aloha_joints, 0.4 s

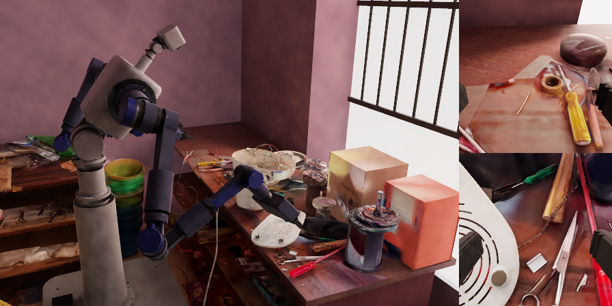R joints -72 52 122 -133 45 77 -4, 456 -519 117, 67 -2 -74, 13 -98 15, 69. L joints 78 92 -79 -125 22 28 -16, 379 430 157, 94 -1 -35, -2 -100 -2, 82. Camera -243 -1652 849, 36 87 -34, 93 -38 0
[1.368, 1.604, -1.380, -2.175, 0.387, 0.491, -0.271, 1.00, -1.258, 0.899, 2.122, -2.320, 0.783, 1.341, -0.071, 0.84]

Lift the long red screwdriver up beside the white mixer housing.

[1.369, 1.599, -1.383, -2.178, 0.382, 0.488, -0.272, 1.00, -1.082, 0.666, 2.145, -1.951, 1.069, 1.645, -0.216, 0.55]
